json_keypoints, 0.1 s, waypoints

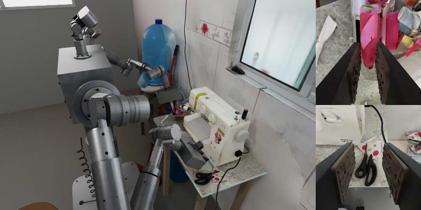R 338 -368 177, 73 0 -68, 0 -100 0, 28. L 437 111 84, 27 -11 -96, 89 -35 29, 14. Camera -45 -804 821, 31 77 -56, 93 -38 0
{"right": {"points": [250.1, -368.3, 258.7, 337.9, -344.3, 176.9, 338.0, -391.8, 176.8]}, "left": {"points": [404.7, 123.6, 198.7, 451.8, 105.0, 88.5, 421.3, 116.8, 78.8]}}

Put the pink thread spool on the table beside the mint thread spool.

{"right": {"points": [249.7, -368.3, 258.8, 337.3, -344.5, 176.9, 337.5, -391.7, 177.0]}, "left": {"points": [399.2, 129.3, 197.9, 446.8, 111.0, 88.2, 418.5, 121.8, 78.7]}}
